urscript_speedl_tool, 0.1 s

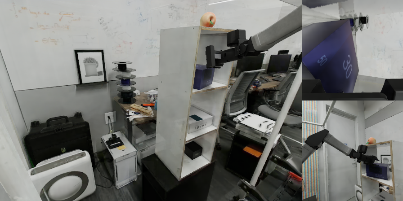R 321 107 837, -51 34 79, -11 -94 33, 35. Camera 239, 1 38 93, 100 -3 0

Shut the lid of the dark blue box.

speedl(in_tool([0.020, -0.108, 0.043, 0.28, 0.06, 0.06]), a=5)
rq_move(128)
